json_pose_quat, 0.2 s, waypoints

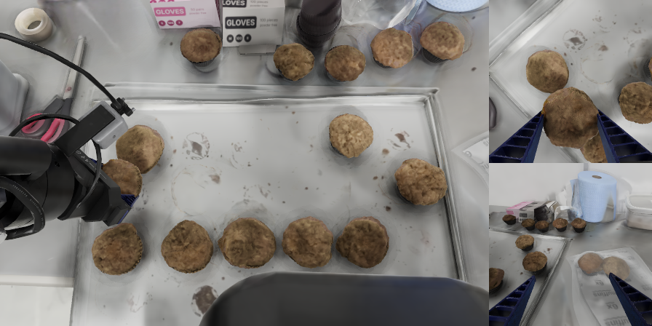R 237 -421 165, 89 35 -29, 36 -93 -4, 103. L 301 216 101, 32 -28 -91, -65 -76 1, 68. Camera 136 27 698, 32 1 -95, 3 -100 0
{"right": {"position": [0.237, -0.421, 0.165], "rotation": [0.124, -0.791, -0.134, -0.583], "gripper": 0.103}, "left": {"position": [0.301, 0.216, 0.101], "rotation": [0.078, 0.916, -0.339, 0.201], "gripper": 0.068}}

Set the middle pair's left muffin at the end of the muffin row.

{"left": {"position": [0.303, 0.217, 0.105], "rotation": [0.074, 0.915, -0.340, 0.204], "gripper": 0.066}}
